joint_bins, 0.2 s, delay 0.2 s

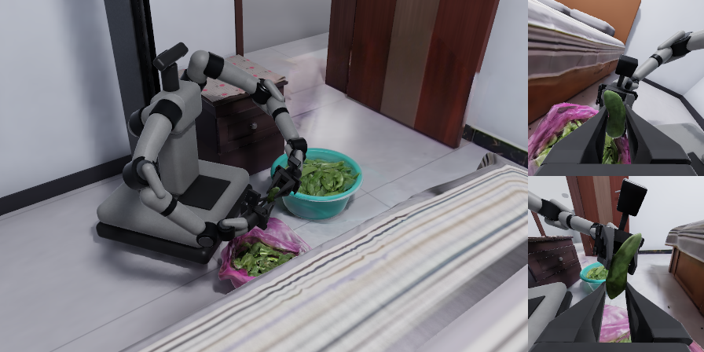R joints -35 69 -69 -94 73 -45 -57, 409 -159 346, 32 94 9, 95 -31 -9, 29. L joints -58 21 -72 -76 70 0 -58, 420 -159 385, -29 -95 -10, -91 24 35, 26. Camera 827 -1398 1346, -27 78 -56, 94 33 0

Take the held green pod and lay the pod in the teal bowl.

128 130 128 129 130 127 126 122 127 129 129 128 128 128 127 67
